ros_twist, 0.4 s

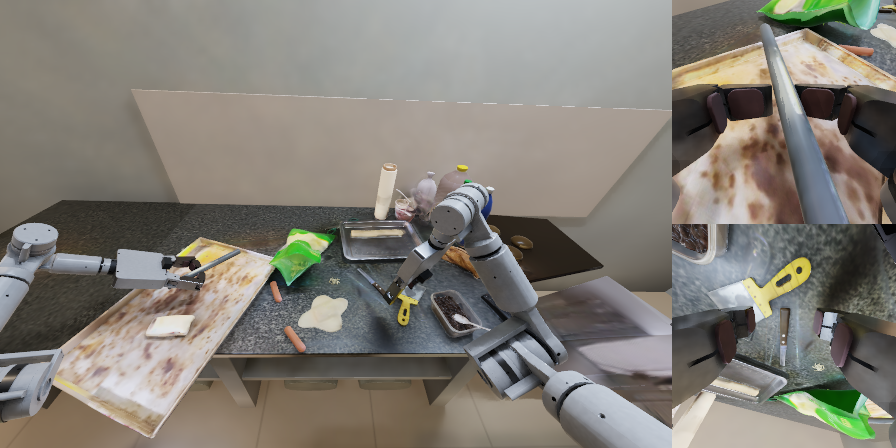R 574 -253 87, 17 11 -98, -55 83 0, 100. L 676 482 40, 46 -65 -60, -82 -58 0, 3. Base. Camera 61 1 765, 80 -2 -60, 0 -100 4

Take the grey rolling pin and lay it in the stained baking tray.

right_twist: {linear: {x: 0.005, y: -0.001, z: 0.003}, angular: {x: 0.01, y: -0.01, z: -0.02}}
right_gripper: {position: 0.101}
left_twist: {linear: {x: 0.000, y: -0.001, z: -0.034}, angular: {x: 0.00, y: 0.00, z: 0.00}}
left_gripper: {position: 0.002}
cmd_vel: {linear: {x: 0.000, y: 0.000}, angular: {z: 0.000}}
